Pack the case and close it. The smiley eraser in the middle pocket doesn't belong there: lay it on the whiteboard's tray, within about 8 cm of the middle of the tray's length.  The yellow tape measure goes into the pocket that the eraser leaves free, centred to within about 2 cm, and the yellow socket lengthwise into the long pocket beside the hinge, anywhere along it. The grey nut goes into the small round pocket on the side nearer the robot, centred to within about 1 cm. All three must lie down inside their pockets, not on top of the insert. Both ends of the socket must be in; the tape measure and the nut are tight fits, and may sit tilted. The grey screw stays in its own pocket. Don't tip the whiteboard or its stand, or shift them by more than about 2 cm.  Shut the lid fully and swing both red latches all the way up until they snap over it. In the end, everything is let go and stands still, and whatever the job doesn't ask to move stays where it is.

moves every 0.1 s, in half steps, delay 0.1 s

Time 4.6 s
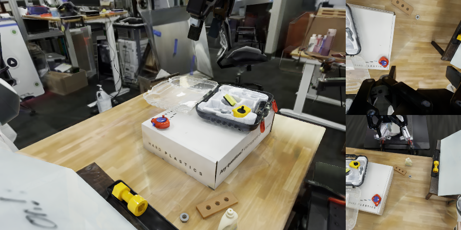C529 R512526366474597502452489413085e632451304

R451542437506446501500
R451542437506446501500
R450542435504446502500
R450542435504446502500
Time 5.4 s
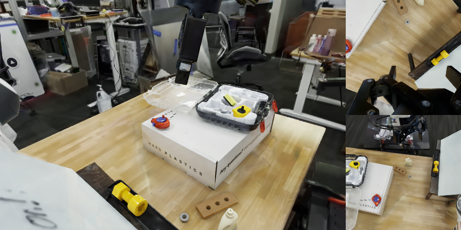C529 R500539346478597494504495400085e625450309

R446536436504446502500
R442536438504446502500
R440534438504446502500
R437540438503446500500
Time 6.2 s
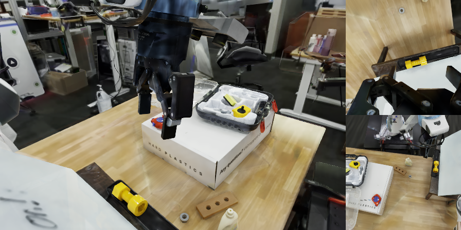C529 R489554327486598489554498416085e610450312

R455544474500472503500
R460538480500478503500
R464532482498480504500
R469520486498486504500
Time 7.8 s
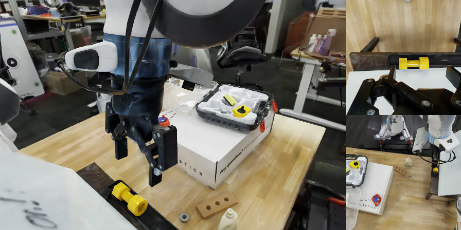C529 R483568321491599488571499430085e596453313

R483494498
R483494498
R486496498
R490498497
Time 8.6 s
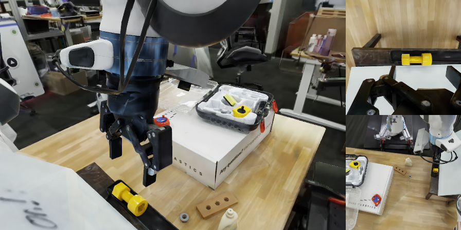C529 R480568320488599488572500430085e595453314

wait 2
R498518497
R494536495500498500500
R494536495
R495544494
R496542495
R496538495
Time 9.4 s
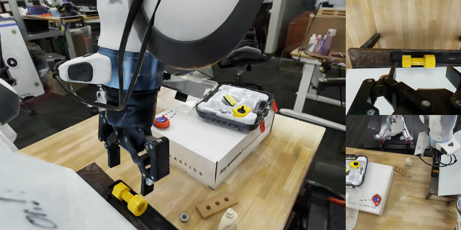C529 R479574319488599488572500431085e592454314

R499528496
R500524497
R502520496
R502518496
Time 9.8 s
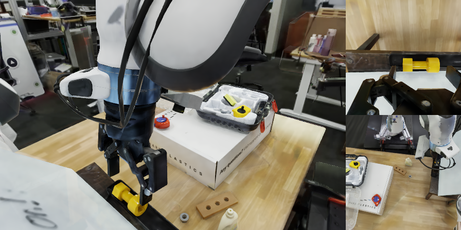C529 R478578319488599488572500431085e589455314

R502518496
R502520496
R502522496
R505518496
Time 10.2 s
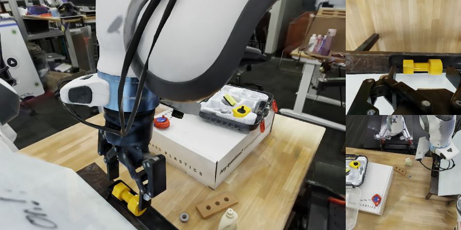C529 R478580319488599488572500431085e587456314

R505512496
R505506496
R506502498
R506500498
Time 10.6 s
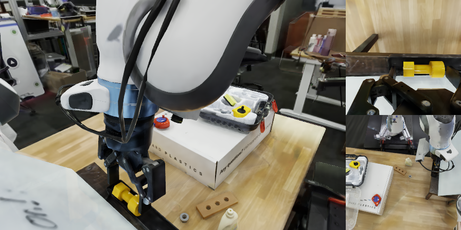C529 R477582319488599488572500431085e586457314

R506500498500498500460
R506500498500498500460
R506500498500500500460
R506500498500500500460
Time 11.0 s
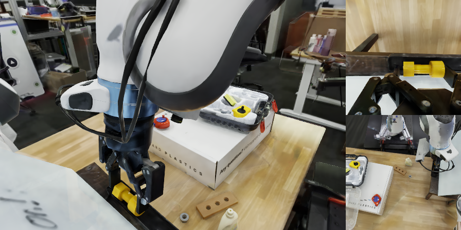C529 R477582318488599488573500431066e586457314

R506500498500500500460
R506500498500500500460
R506500498500500500460
R506500498
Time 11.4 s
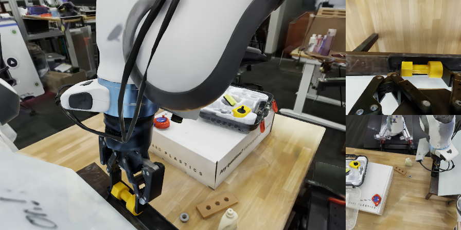C529 R477582318488599488573500431066e586457314

R506500498
R506500498
R506502498
R504502499
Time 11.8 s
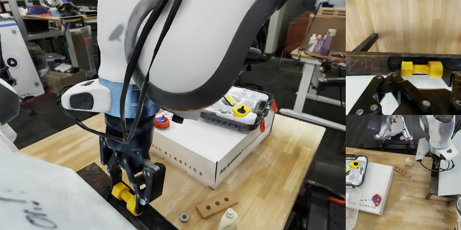C529 R478581318488598488573500431066e586456314

hold
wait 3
R505474506
R507446510
R523424540499508498490
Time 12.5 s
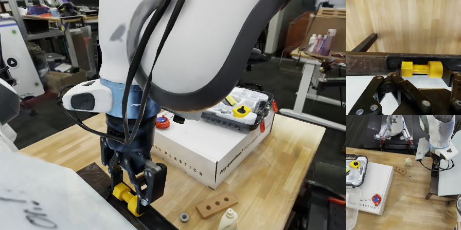C529 R478581318488598488573500431066e588456314

R539408571499516498490
R549426593499524498490
R555448601499528498490
R556472596500530497490
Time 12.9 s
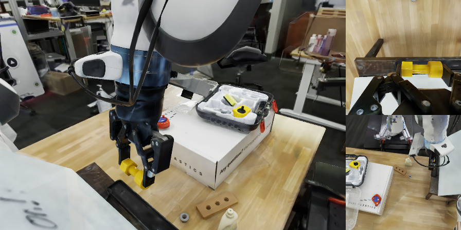C529 R483571329486598488567501426066e595453315

R540486565499522496490
R538488562500522497490
R534488567500524497490
R538486582499528498490
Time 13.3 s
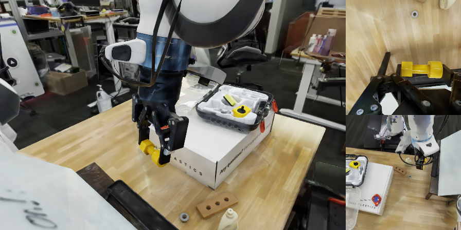C529 R489571339486598489559500420066e600452316

R530484568500524500490
R530484572500524500490
R532484574500526500490
R535484584502528499490
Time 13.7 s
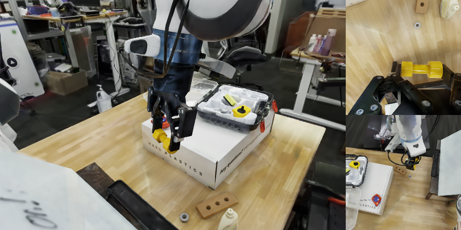C529 R495571349486598490551499414066e602452317

R527484568503524500490
R528486572503524500490
R530486575503526500490
R535488589503528500490
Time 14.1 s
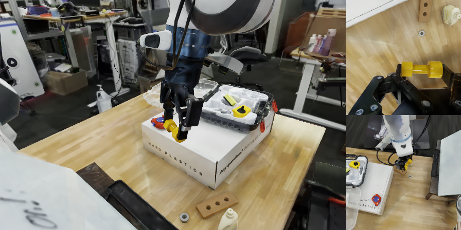C529 R500571359485598491541498409066e604451318

R526486573503522500490
R527488578503522500490
R529488581506524501490
R534490593504528499490
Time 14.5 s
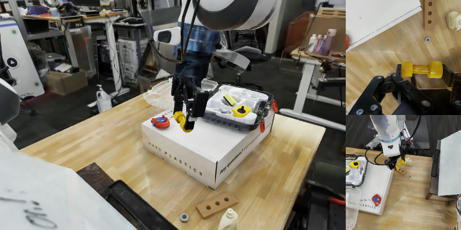C529 R505572369484598492532498405066e605451319

R526490573504522499490
R528492579504524499490
R529494584504524499490
R533496596504528499490
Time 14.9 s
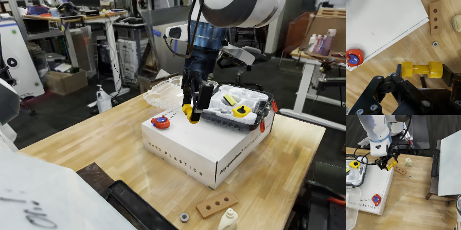C529 R510572378483598494522498402066e606451321

R524496580504522499490
R525500585504524499490
R523502589506524498490
R527504600505528496490
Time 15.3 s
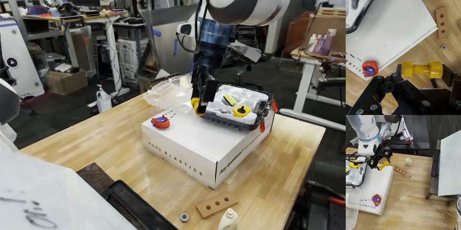C529 R515572388482598496512498401066e606451322

R519502584503522498490
R519502591503524498490
R517500598503526498490
R520502608503528498490
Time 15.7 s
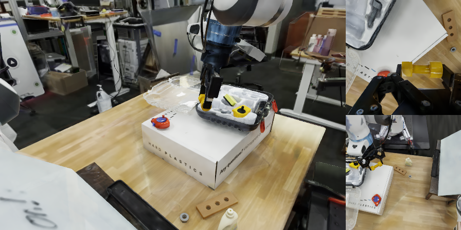C529 R521573398482598498501498400066e605452324

R512500591503522498490
R512502594503524498490
R514504597502526499490
R520506608502528499490
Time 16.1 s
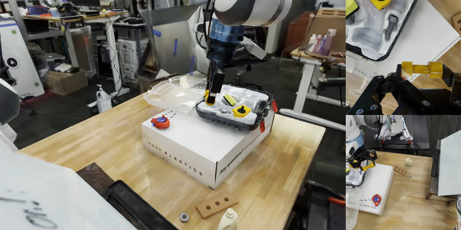C529 R526574408482598500491498400066e603453327

R512504591502522499490
R516506596503524498490
R516506599503526498490
R521508610503528498490
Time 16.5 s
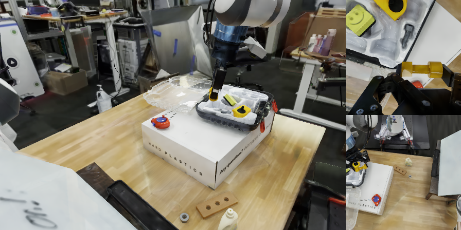C529 R531576418483598502481498402066e601454331

R514506593502522499490
R516506596502524499490
R517508601502524499490
R518506602502524499490
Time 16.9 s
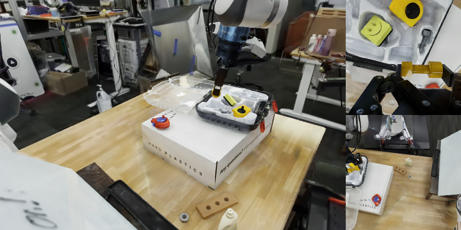C529 R536578428483598504471498404066e598456335

R524508610503526498490
R526510609502528496490
R518508595500524497490
R514508587500522497490
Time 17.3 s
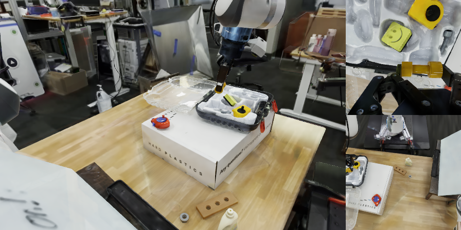C529 R541579439483598506460499408066e595459340

R510506578500518497490
R509504574500518497490
R504500558499514498490
R503498553499512498490
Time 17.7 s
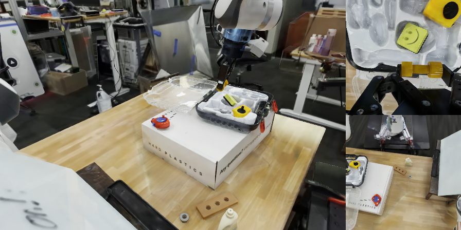C529 R544581446484598508454500411066e593461343

R502498549499510498490
R503498546499510498490
R501498544499510498490
R500498540498510497490
